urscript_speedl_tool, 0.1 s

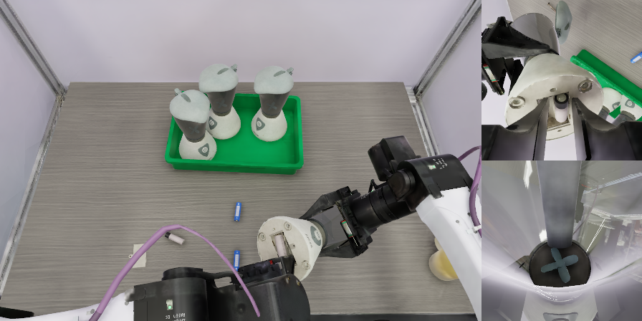R 131 603 193, -69 71 -11, 40 25 -88, 61. L 69 556 127, 54 78 31, -80 59 -8, 22. Camera 850, 0 86 50, 100 -1 0

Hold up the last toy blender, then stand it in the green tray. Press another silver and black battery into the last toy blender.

speedl(in_tool([0.006, 0.004, -0.001, 0.00, 0.00, 0.00]), a=5) # right
rq_move(197) # right
speedl(in_tool([0.019, 0.000, -0.047, -0.03, 0.13, 0.01]), a=5) # left
rq_move(171) # left
